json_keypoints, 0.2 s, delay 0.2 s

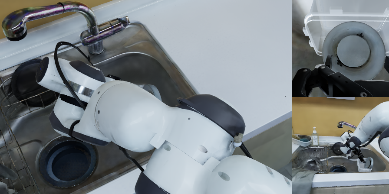R 673 41 217, -14 -66 -74, 98 -22 1, 87. Camera 91 341 1153, 50 -30 -81, -51 -86 0
{"arm": {"points": [689.8, 120.2, 306.0, 620.3, 53.0, 216.9, 725.0, 29.3, 217.8]}}

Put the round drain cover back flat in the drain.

{"arm": {"points": [683.7, 95.4, 268.6, 615.7, 29.1, 177.5, 721.6, 7.1, 178.7]}}
